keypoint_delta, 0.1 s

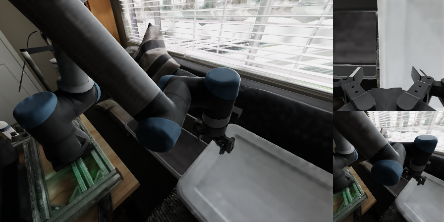R 139 427 322, 7 99 14, 70 5 -71, 85. Camera 782, -4 62 78, 100 6 0

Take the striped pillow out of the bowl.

R499497499496499503503500497
